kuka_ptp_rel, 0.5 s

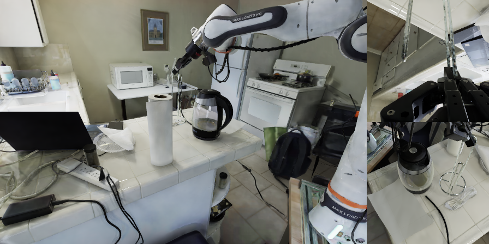R joints -12 7 5 -97 15 145 -24, 752 -75 323, 66 8 -75, -13 99 0, 4. Camera 275 674 468, 45 -79 -42, -86 -50 3

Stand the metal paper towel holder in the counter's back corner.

PTP_REL {A1 -2.14, A2 2.77, A3 -2.26, A4 3.69, A5 -0.50, A6 -0.74, A7 0.83}
GRIP(0.3)
